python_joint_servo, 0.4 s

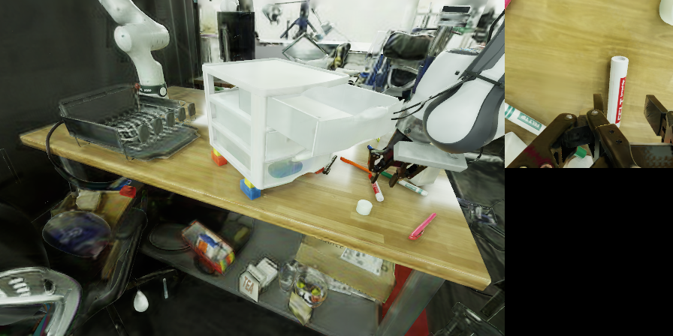R joints -3 27 -3 -143 -7 182 38, 505 -50 49, 20 -2 -98, 61 79 11, 41. Camera 177 527 438, 75 -39 -54, -45 -89 2
arm.servo_j([-0.059, 0.465, -0.056, -2.493, -0.122, 3.176, 0.660])
arm.gripper.move(0.041)

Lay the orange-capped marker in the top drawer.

arm.servo_j([-0.060, 0.595, -0.058, -2.422, -0.118, 3.238, 0.658])
